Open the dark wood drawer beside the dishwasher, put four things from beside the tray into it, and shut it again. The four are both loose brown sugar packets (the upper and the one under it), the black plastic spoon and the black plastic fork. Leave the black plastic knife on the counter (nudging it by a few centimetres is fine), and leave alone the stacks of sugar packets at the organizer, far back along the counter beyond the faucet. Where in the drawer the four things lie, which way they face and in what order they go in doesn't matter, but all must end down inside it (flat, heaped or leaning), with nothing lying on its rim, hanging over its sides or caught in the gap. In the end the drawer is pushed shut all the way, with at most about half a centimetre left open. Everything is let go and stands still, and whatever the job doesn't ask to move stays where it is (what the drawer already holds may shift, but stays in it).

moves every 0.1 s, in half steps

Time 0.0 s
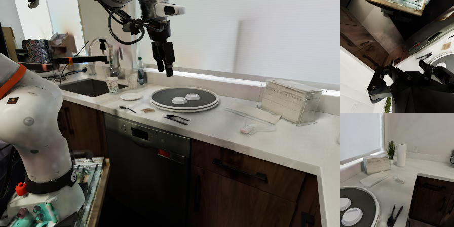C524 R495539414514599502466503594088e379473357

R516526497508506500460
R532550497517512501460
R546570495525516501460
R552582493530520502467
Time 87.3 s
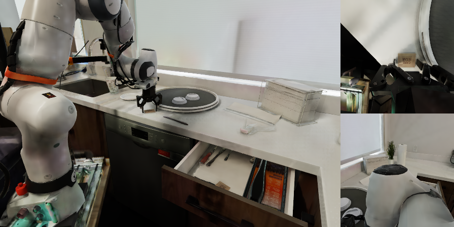C524 R470612509496599515595499530069e438482407

R502498499500500500460
R498502494499500502460
R498504492499500502460
R496504493499500502460
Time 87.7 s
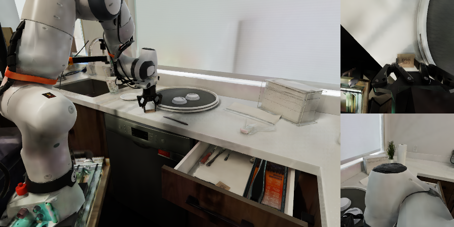C524 R470611510496599516595499530058e438482407

R495504491499500502460
R495504491
R495504491
R495504491
R495504491
R495504491
R495504491
R495504491
R495504491
R495504491
R495504491
R495504491
R495504491
R495476491
R495446491
R512416476499496502490
R527388459499494502490
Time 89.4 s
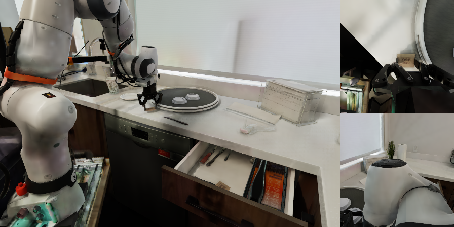C524 R471607510497599516595499530058e438480406

R546402436499490502490
R556430421499484502490
R554460415499482504490
R550482410500482506490
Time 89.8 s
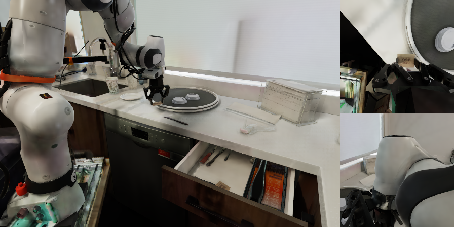C524 R482597502498599515594497535058e437476399

R549488411500482506490
R545486412500482506490
R545482414500480506490
R543480414502480506490
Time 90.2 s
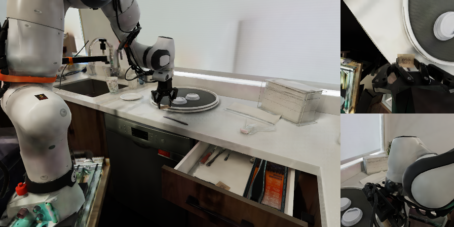C524 R493598491496599513591498541058e439475395

R541480415502482506490
R541482415502482506490
R541484415502480506490
R540486417502480508490
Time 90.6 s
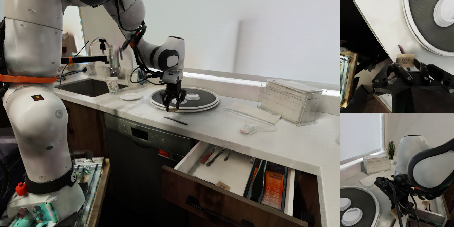C524 R503598480495599512588498547057e440475392

R540486417504480507490
R542488417504480507490
R541488419504482505490
R538488418504480505490
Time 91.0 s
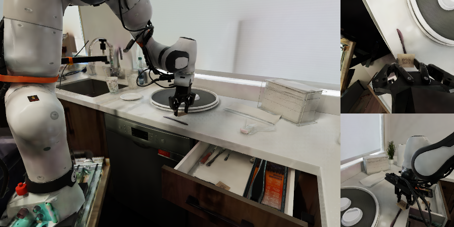C524 R512598470494599511585499553057e442474389

R534488419504480505490
R532488419504480507490
R529490416504480507490
R527490415504480507490
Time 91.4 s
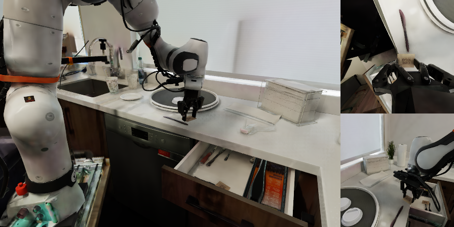C524 R522599456493599510580499560057e445474386

R523490416506480507490
R516490414506480507490
R511492409506482507490
R504492409506482507490
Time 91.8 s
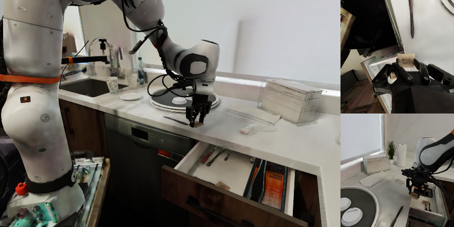C524 R529601443492599509575500566057e447474383

R497494407506482507490
R493494406506480505490
R489496407507480504490
R490506411507482504490
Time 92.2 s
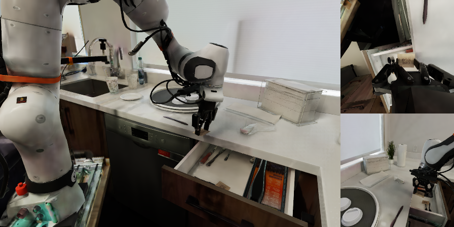C524 R532602431491599508571501570057e447474381

R495516414507484504490
R499524421507484504490
R510538435509488502490
R518554447509492502490
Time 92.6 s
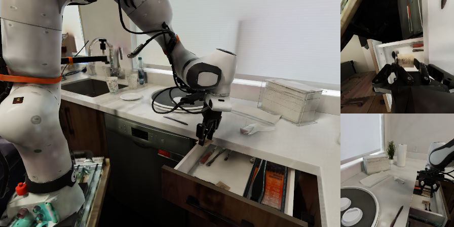C524 R534606418488599507567503575057e448474378

R525566457508494500490
R527578465508496500490
R531584472508496500490
R535582477508496500490
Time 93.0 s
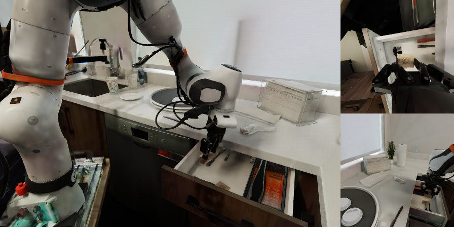C524 R537619410488599507566502575057e456479379

R535584483508496500490
R532586488508496500490
R527584494506496500490
R521562500506496500490
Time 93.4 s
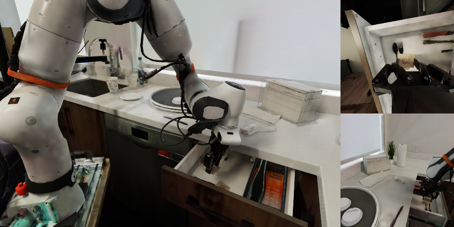C524 R541632406488599507566503575057e465485381

R516552506508496500490
R513542509508498500490
R511536509508498500490
R509532508508498500490
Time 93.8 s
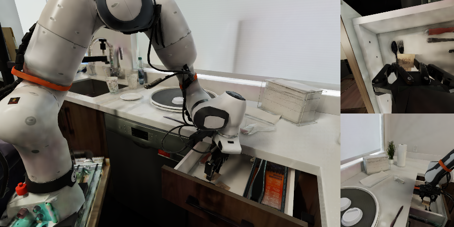C524 R542639406488599506566503575057e469490382

R507528510510498499490
R507522510510498499490
R507518510510498499490
R505516511510498499490
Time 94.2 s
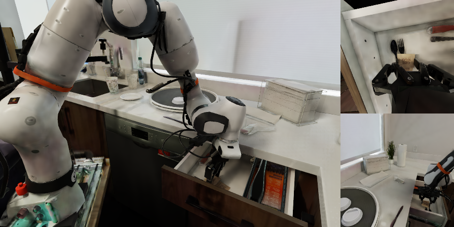C524 R542643406488599506566503575057e472492383

R505514511510496499490
R503514512510496499490
R504508513508498500490
R504502513508498500490
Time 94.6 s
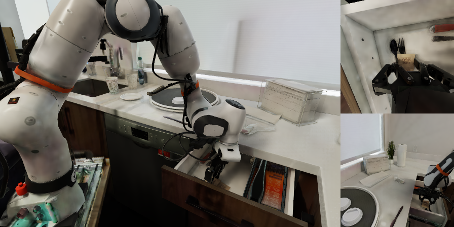C524 R542646405488599506565503576057e473494383

R504498513508498500521
R503498512508498500521
R501498512508498500521
R501496512508498500514
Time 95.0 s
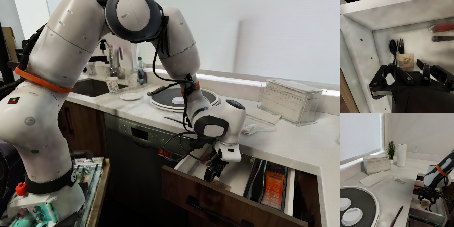C524 R542646406488599507565503576074e473494383

R503496510508498500500
R502498506506498498500
hold
hold
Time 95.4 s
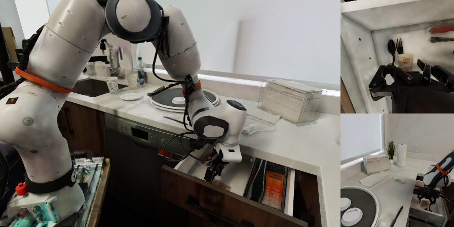C524 R543646407488599510564500576079e474494382

hold
hold
hold
R498500499
R497500497
R497500497
R497500497
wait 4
R499468498
R499438498
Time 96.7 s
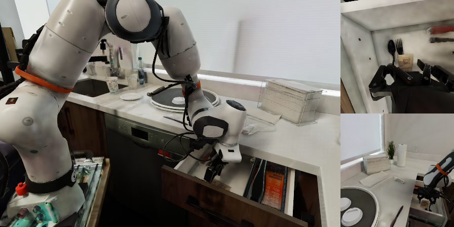C524 R543645407489599510564499577079e473494382

R498410492
R490392486
R481402478499486502500
R477418471496470501500
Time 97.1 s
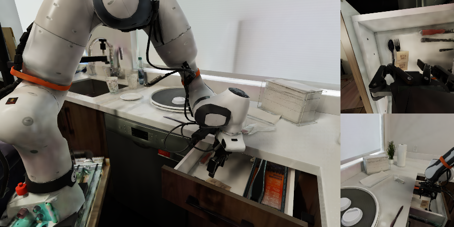C524 R545635407490599512564497577079e468488380

R474440468493454498500
R475454464493446496500
R476460461493444496500
R479460458493442496500
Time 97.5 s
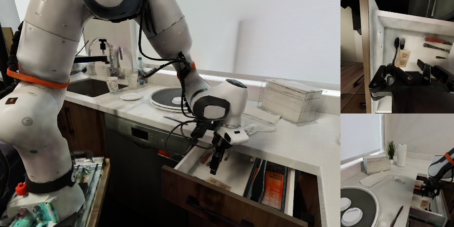C524 R543628404492599509544496590079e463484378

R481458456494442495500
R481456458494442493500
R479454458494442493500
R480454460494442493500
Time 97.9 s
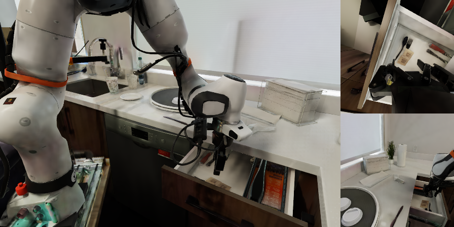C524 R542623399494600505514496599079e459480375

R480456460493440492500
R481458458495440491500
R481462456495440491500
R480464454495442489500
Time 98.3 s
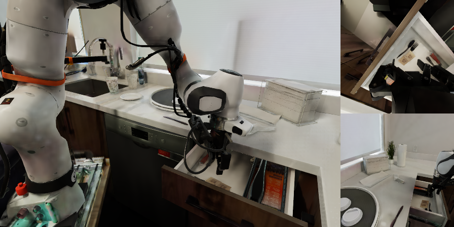C524 R540619393497600503484497599079e454476372

R478466446499444484460
R477468442504446480460
R470474434510448476460
R464476429513450475460
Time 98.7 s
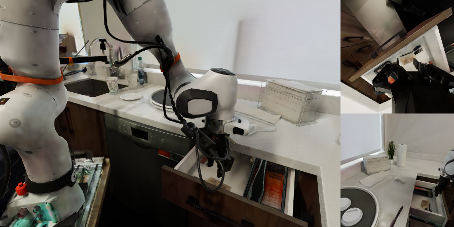C524 R538616386504600505461497592054e450473369

R460480428517452474460
R459482426517452474460
R461482432515454475466
R473482450511462480476
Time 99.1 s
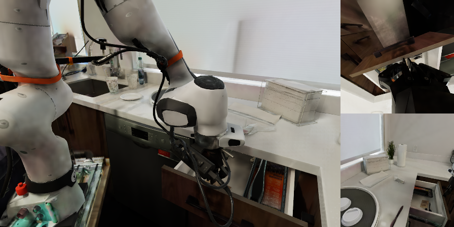C524 R532616374514597518439494579008e443471365

R475482451510462478486
R478486454512458476500
R477492450515454475500
R477516450516458476500
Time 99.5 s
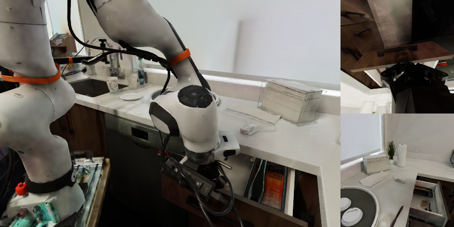C524 R528617365520594527424498566000e441470363

R479538456515462481500
R489540470512472486500
R499560488508480493500
R511574501507488496500
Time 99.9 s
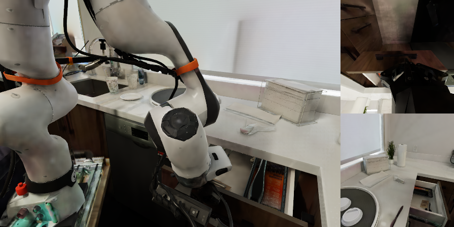C524 R523623359522592533417500555000e445472359

R521582508506492498500
R527568507506496498500
R530562504
R534554502
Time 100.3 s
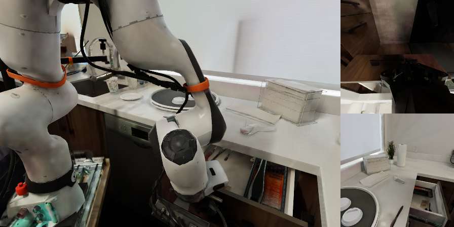C524 R522633360521591536416498554000e454476357

R534548500
R532542501
R530536502
R529530500
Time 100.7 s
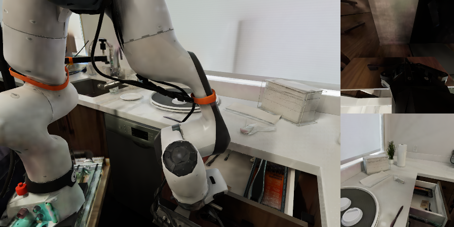C524 R522639360521591536416498554000e460480356

R529524500
R529522500
R529522500
R527520500
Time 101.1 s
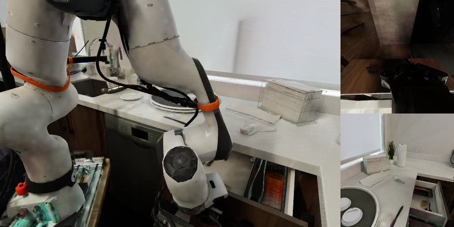C524 R522643360521591536416498554000e463482355

R527516500
R527510500
R527504500
R527502500
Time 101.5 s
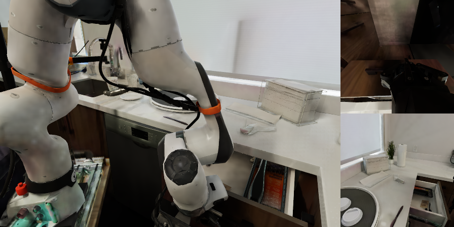C524 R523644360521591536416498554000e464483354

R525500501
R525500501
R521502500
R515502500
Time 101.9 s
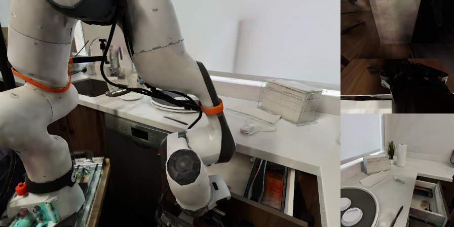C524 R525644360522591536416499553000e465484354

R506504500
hold
hold
hold
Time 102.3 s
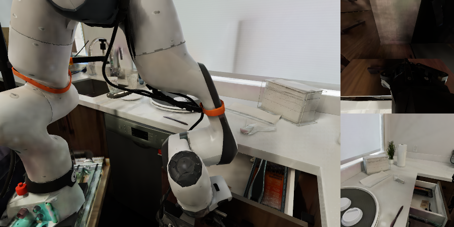C524 R526644360522591536415499553000e466485353

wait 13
R504496507
R508496514
R513496521
R518498526
R522498531
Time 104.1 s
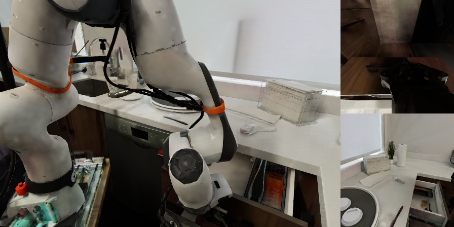C524 R527644363522590537415500553000e466485354

R525500534
R530502545
R541502561
R554502584
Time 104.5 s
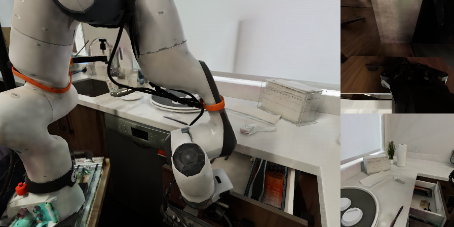C524 R528644365522591535415501552000e466485355

R566502602
R564502598
R568502603
R568502603
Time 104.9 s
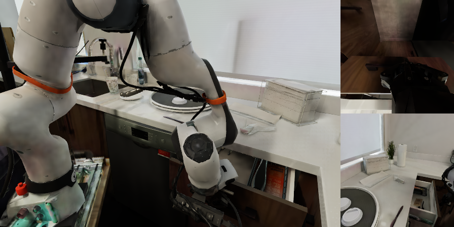C524 R535644375522591535415501552000e469487360

R559504587
R560504589
R562506590
R557506579
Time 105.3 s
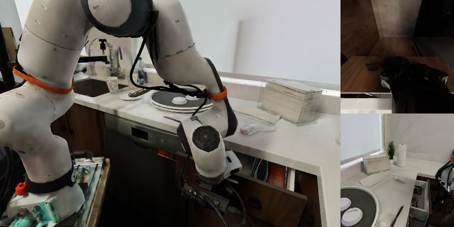C524 R542643387523591535415501553000e472489364

R560506584
R565506591
R557506581
R561506586
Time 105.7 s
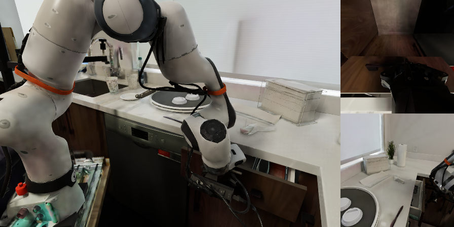C524 R548643396523591536415500553000e474492368

R565506591
R557508579
R556508577
R552508570
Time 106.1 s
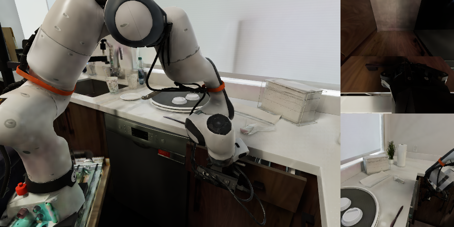C524 R555643407523590536415500553000e476495373

R548508563
R539508549
R535508542
R532508537
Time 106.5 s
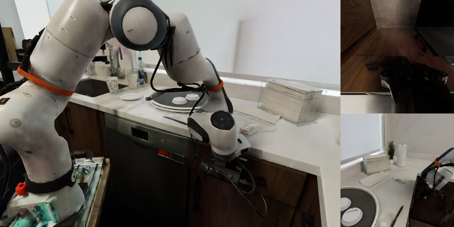C524 R558643413523590536415500553000e477497377

R531510533
R528510531
R523512527
R522512525
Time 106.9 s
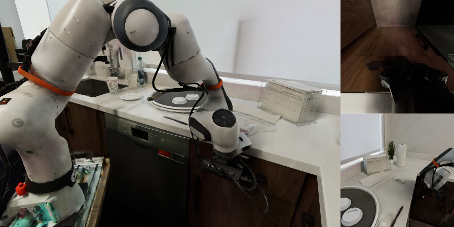C524 R561643416524590536415501553000e477498379

R520512525
R521514527
R521514527
R518514524
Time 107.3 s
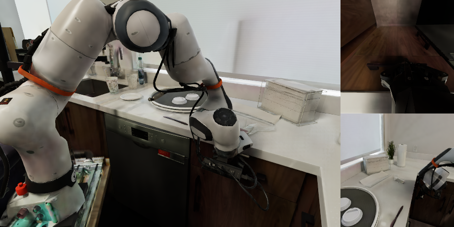C524 R562643417524590536416501554000e478498380

R516514518
R513514515
R511514516
R511514516
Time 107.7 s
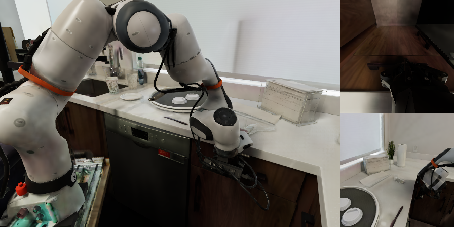C524 R562643418524590536416501554000e478499380

R511514516
R509512516
R507510517
R507508517
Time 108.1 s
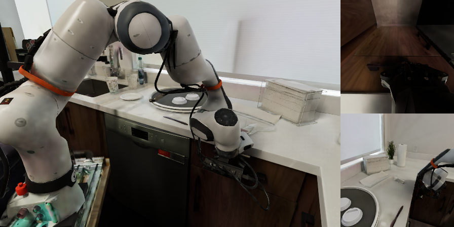C524 R563644418523591535416501553000e478500381

R506506515
R506504515
R504502513
R504500513
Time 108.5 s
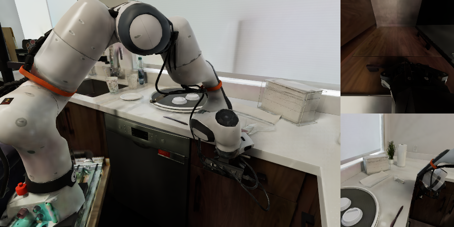C524 R563644418523591535416500554000e479500381

R504498513
R488486489500500500540
R475476466500500500540
R464468448500500500540
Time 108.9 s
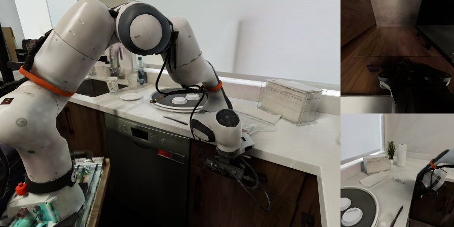C524 R563644418523591535416500554018e478500381

R459468447500498500540
R441444428501498502540
R424422414501496502540
R428432425501496502540
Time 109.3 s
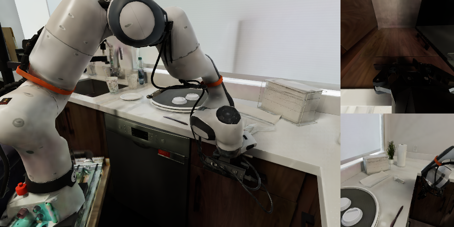C524 R562638411523591536416500555056e475495378

R437448442500496500536
R444472460498496501526
R452492472498496501517
R458500477499496502507
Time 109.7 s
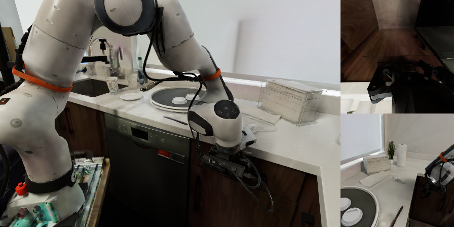C524 R559633408523590536416500555088e471489375

R462502478
R469500480
R479496485
R489494491
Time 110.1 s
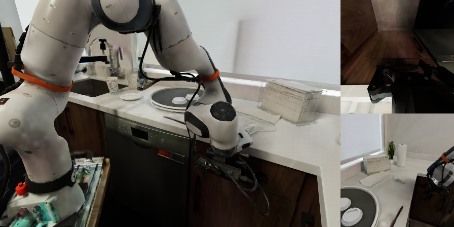C524 R554633405522591536416499554087e470488374

R498494499
hold
R503500503
R502504501
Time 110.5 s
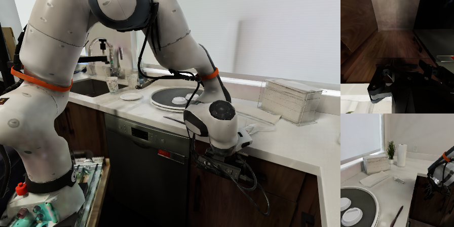C524 R554632405522591536415499553087e469487374

R502504501
R502504499
R502504499
R502504499
R502504499
R502504499
R502504499
R502504499
R502504499
R502504499
R504504501
R504502501
R504500501
R506500500
R506500500
R504500501
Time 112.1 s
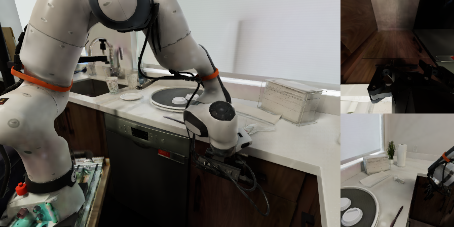C524 R554633405522591536415499553087e469487374

hold
hold
hold
hold
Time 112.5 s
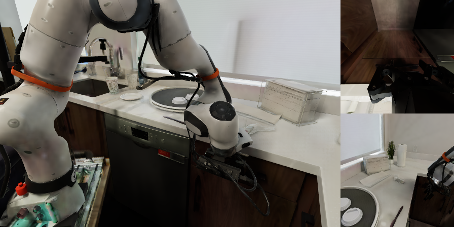C524 R554633405522591536415499553087e469488374

hold
hold
hold
hold
